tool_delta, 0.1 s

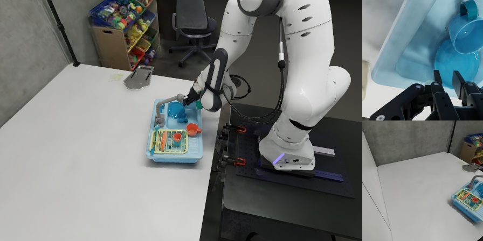R 29 787 792, -39 89 25, -84 -23 -50, 23. Camera 908, 0 76 65, 100 0 0

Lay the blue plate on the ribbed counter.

R498497528498503502501
